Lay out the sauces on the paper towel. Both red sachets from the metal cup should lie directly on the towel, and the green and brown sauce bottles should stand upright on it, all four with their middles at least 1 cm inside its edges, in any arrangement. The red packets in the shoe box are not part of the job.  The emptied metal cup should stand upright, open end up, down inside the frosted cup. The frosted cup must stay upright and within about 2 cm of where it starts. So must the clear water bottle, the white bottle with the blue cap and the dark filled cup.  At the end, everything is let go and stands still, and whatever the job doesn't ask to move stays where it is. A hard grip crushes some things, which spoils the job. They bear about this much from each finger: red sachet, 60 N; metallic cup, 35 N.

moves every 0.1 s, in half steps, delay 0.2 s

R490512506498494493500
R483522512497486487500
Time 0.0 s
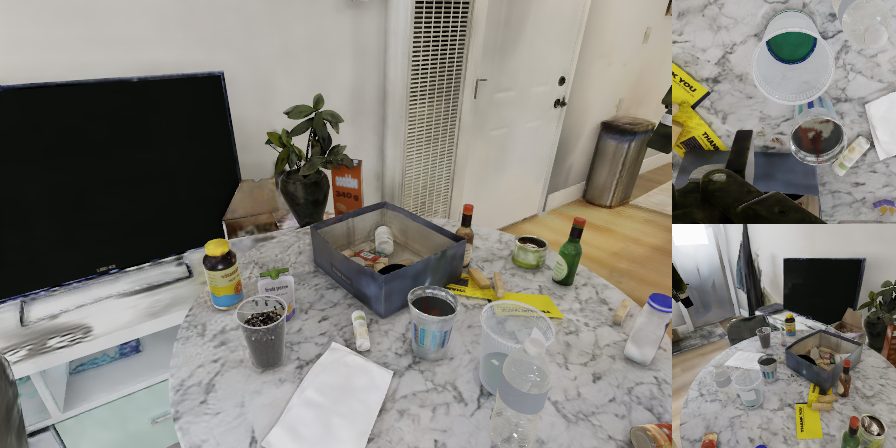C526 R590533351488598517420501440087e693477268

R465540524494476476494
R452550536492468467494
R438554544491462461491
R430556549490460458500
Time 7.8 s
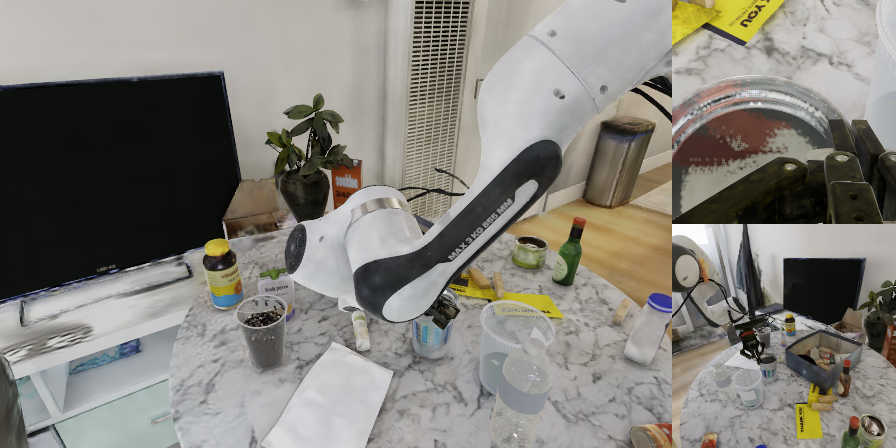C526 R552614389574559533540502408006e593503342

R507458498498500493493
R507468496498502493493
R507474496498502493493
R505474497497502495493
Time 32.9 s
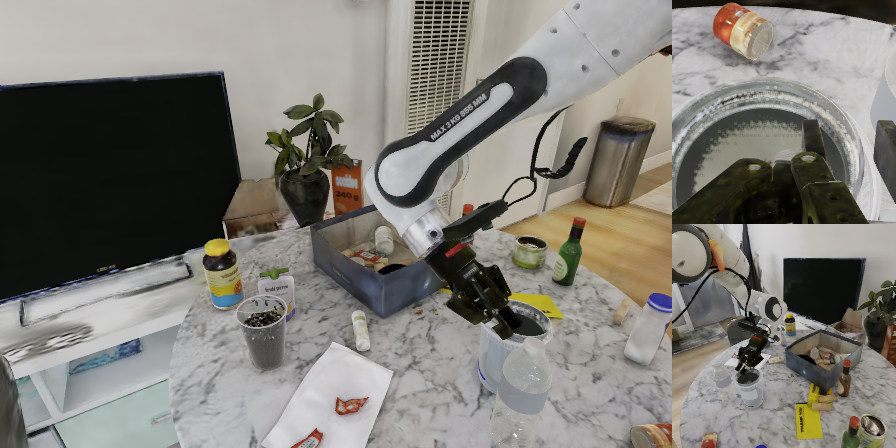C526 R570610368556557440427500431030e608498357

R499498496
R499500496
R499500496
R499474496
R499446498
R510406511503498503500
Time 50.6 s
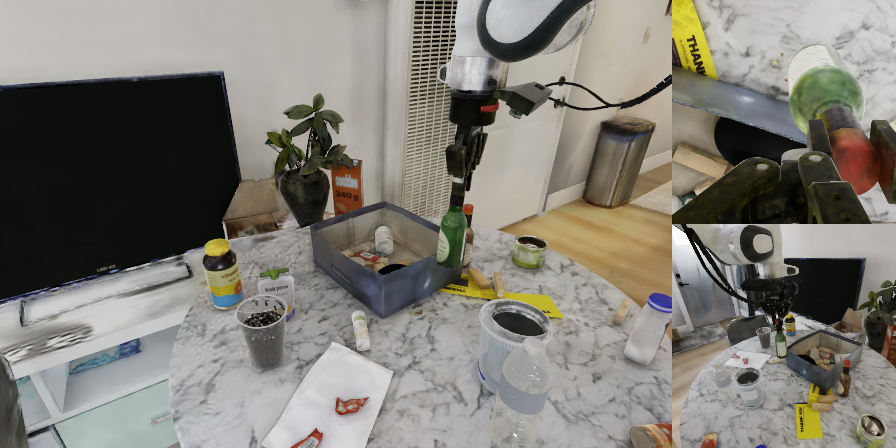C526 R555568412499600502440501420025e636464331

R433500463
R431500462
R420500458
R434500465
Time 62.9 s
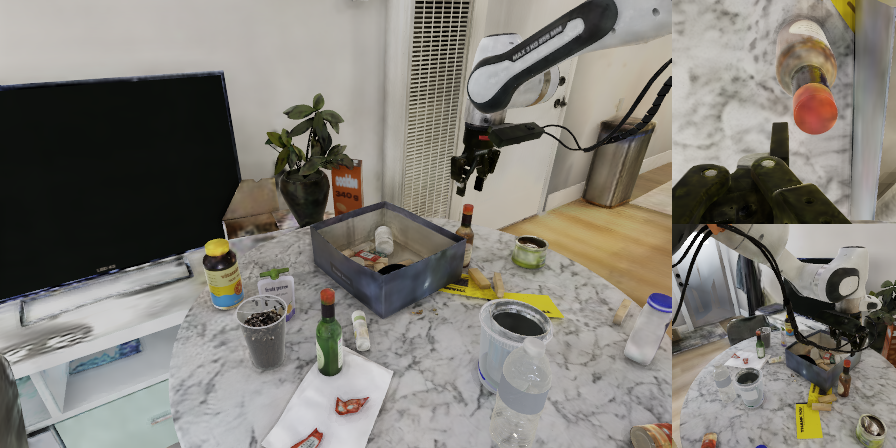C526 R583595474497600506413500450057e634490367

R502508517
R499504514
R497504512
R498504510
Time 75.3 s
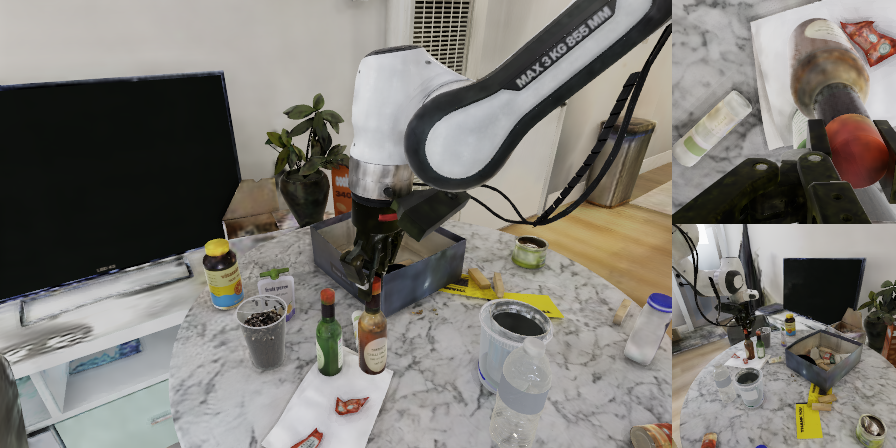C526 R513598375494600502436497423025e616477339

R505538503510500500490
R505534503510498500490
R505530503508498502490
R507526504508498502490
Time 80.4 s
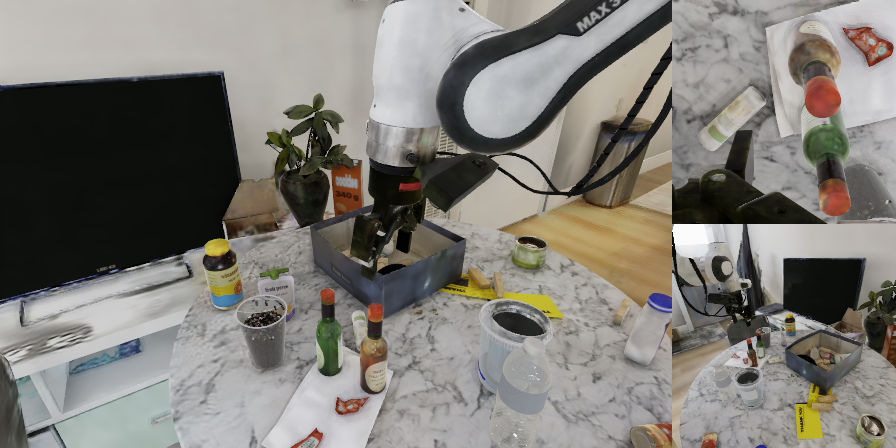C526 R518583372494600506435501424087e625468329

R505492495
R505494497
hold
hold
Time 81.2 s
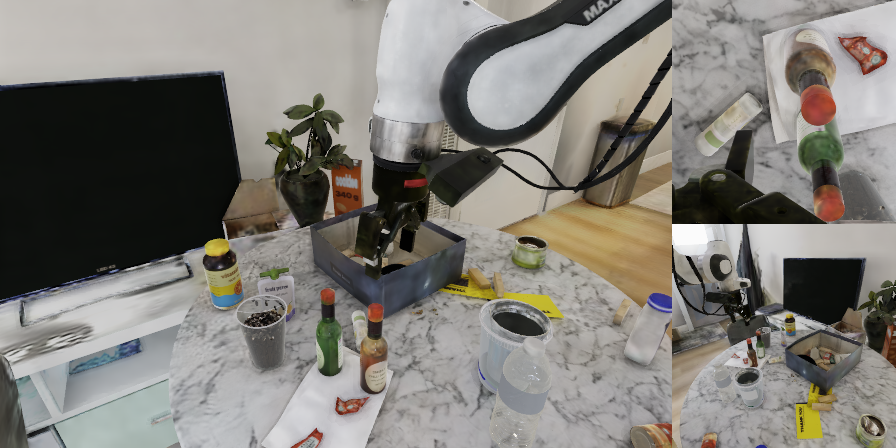C526 R520581371494600505436500423087e626467329

hold
hold
hold
hold
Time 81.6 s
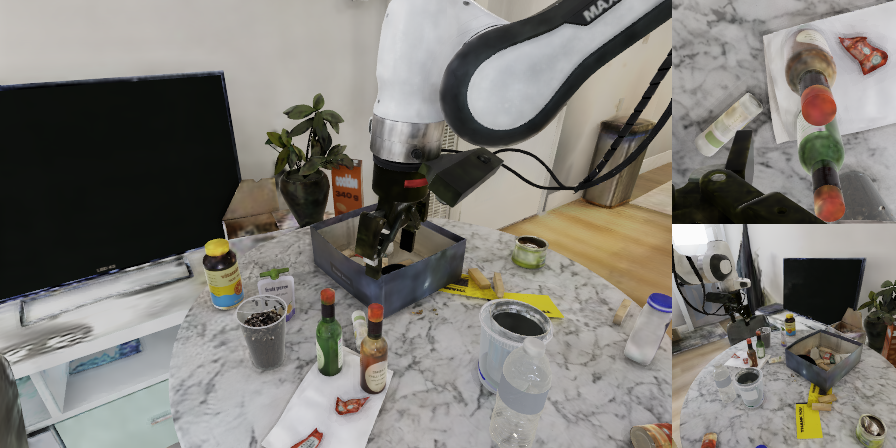C526 R520581371494600505436500423087e626467329

hold
hold
hold
hold
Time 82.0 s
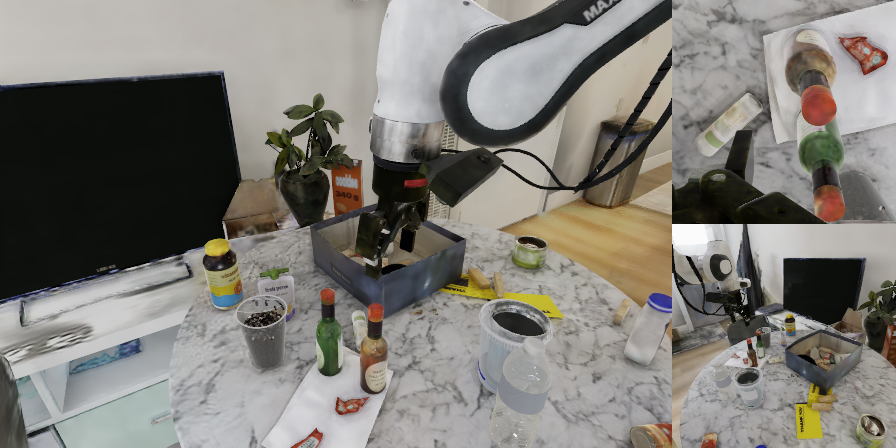C526 R520581371494600505436500423087e626467329

hold
hold
hold
hold
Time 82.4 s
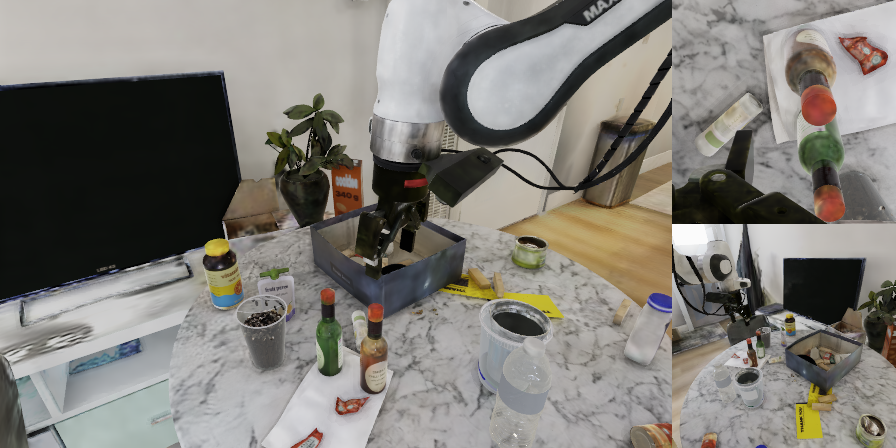C526 R520581371494600505436500423087e626467329

done
